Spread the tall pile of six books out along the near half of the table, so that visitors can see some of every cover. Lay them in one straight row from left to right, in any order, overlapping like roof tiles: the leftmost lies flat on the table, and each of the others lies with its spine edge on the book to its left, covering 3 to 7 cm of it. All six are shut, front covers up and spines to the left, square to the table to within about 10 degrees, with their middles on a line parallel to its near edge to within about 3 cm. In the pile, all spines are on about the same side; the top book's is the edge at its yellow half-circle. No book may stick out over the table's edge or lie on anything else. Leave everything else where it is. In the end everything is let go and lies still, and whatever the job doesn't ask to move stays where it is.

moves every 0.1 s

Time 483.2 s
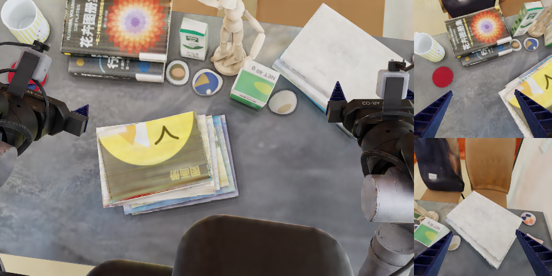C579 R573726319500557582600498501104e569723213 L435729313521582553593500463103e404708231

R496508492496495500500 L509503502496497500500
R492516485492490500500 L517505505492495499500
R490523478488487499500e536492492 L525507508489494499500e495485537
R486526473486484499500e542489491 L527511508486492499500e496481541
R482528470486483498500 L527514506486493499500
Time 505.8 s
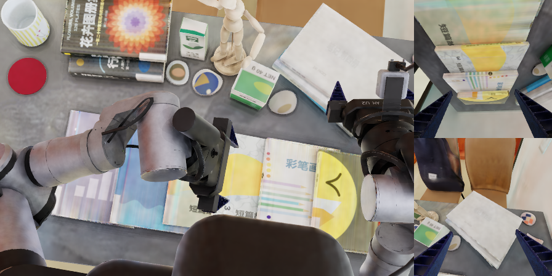C579 R573727319500557582600498501103e567723214 L510749280535594493519500598103e423701267

L442492512501504504500
L440493512502503504500
L439494512502503504500
L437495512501503504500
L436496513502503504500
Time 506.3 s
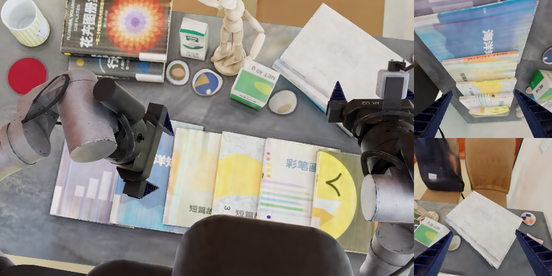C579 R573727319500557582600498501103e567723214 L477746286527596493527500596103e401689260

L434497513502503505500
L432498513501502505500
L444499512501501504500
L456500509500501503500
L478500505
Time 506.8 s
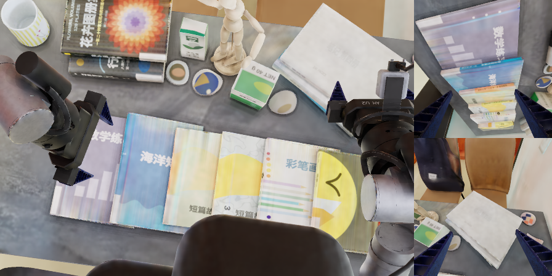C579 R573727319500557582600498501103e567723214 L449745291520598493532500595103e388676250

L493500503
hold
hold
hold
hold
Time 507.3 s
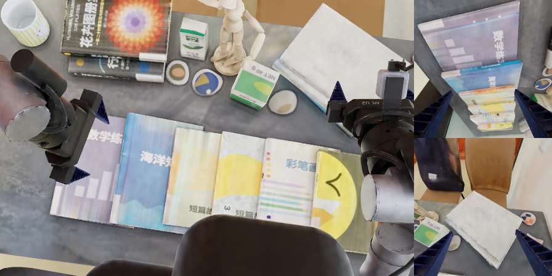C579 R573727319500557582600498501103e567723214 L448745291520598493531500595103e388676250

hold
hold
hold
hold
hold
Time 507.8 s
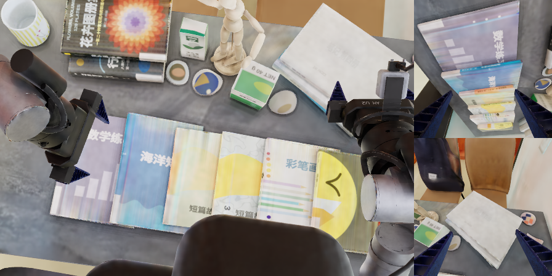C579 R573727319500557582600498501103e567723214 L448745291520598493531500595103e388676250

hold
hold
hold
hold
hold
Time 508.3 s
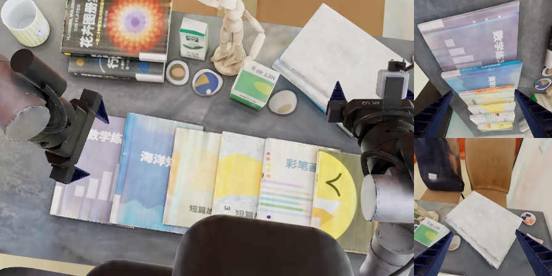C579 R573727319500557582600498501103e567723214 L448745291520598493531500595103e388676250

done
